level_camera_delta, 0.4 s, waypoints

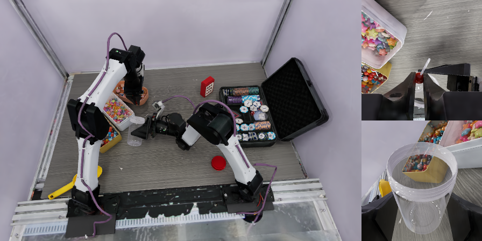R -208 814 474, -97 -2 23, 15 70 70, 64. L -207 743 580, 0 99 17, 100 0 -3, 12. Camera 894, -2 84 54, 100 2 0

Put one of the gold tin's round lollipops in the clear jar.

R500500500500500500459 L503485494502497500488
